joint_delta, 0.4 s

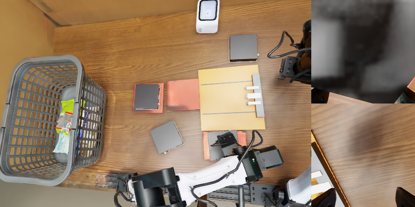R joints -6 117 97 -72 0 11, 388 -288 108, 0 0 -100, -26 -97 1, 61. L joints -73 117 79 -53 0 -100, 106 -103 35, -1 0 -100, 44 -90 0, 68. Camera 145 -11 858, 21 24 -95, 4 -97 -24

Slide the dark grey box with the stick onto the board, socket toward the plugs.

R500500500500500500499 L503467457518378607501
